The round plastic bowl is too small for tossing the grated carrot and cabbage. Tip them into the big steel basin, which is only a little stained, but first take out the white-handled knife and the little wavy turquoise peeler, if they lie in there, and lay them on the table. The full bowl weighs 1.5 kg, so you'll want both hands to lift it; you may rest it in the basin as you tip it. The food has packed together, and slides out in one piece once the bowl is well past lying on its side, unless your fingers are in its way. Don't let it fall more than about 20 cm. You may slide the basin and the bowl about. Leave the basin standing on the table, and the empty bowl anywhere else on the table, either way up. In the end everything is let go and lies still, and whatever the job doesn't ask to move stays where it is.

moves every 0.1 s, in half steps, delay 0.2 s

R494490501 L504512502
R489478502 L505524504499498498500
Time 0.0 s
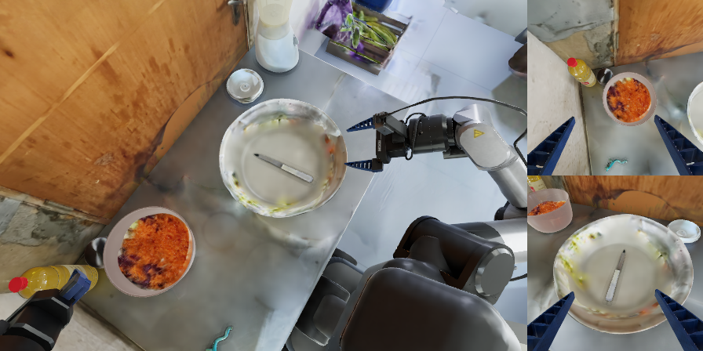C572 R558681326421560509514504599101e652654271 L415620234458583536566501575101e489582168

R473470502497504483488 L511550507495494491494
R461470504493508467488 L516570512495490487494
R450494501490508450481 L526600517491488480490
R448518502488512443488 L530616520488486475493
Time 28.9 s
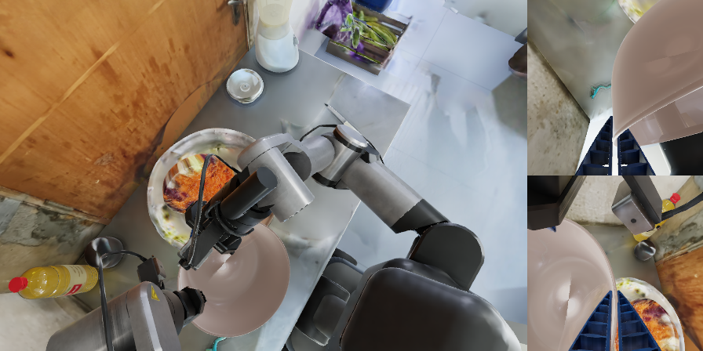C572 R462659256445576466425472559005e541648305 L463668219509599490579499561004e489584175

R531648438479480459495e499552478 L566618439479480459497
R528644449484484465495 L553618451483484463497
R526638457486488469495 L543614459486486469497
R519616468491492480495 L531602470491490480497
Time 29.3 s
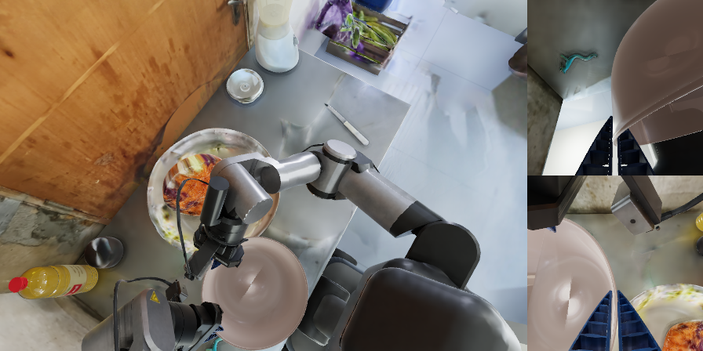C572 R468687244473581448413503549005e540658301 L476690207538590480568487572004e478594176

R515598478495494487495 L522592478494494490497e463566500
R511574487497496495495 L514572488e469554495
R508560491 L510560490
R506540494 L506542494
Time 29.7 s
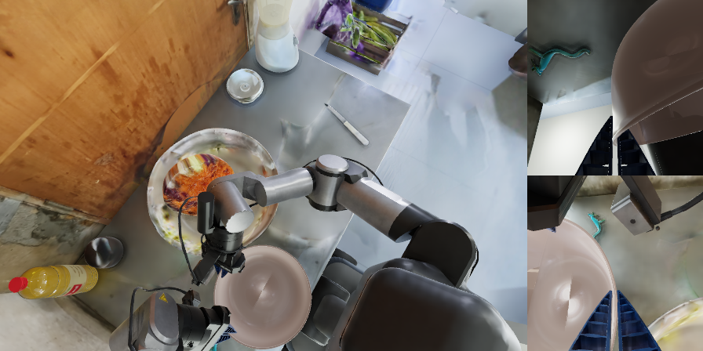C572 R471709238486581442411516543005e540668295 L482709202550584478561484577004e470607178

R504528495 L504530495
R503512498 L502514496
R502508499 L502508499e492512491
R503508501 L502506499e492512491
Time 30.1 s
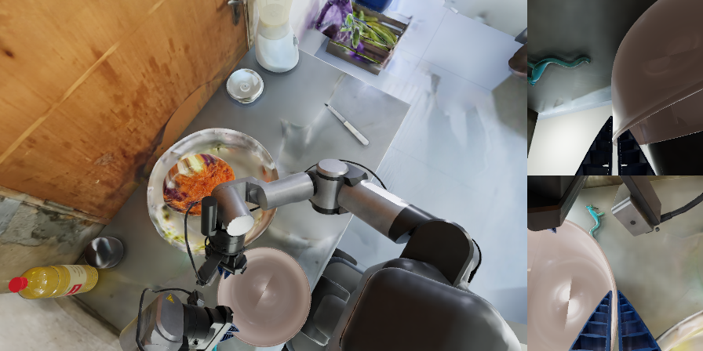C572 R471716237486580442411516543005e542671294 L482716201551583478561484578004e467612178

R504508500 L502506499
R505508501 L502506499
R504508502 L502506499
R504508502 L503506501
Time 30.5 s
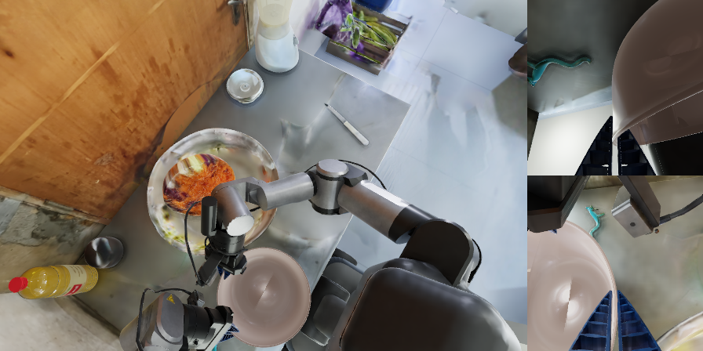C572 R471716237486580441411516543005e542671294 L482716201551583478561484578004e467613177

R505508501 L503506501
R505508501501500497523 L502506499502502499524
R504508502501500497523 L502506499502502499524
R503506501501502497517 L503502498499500498518
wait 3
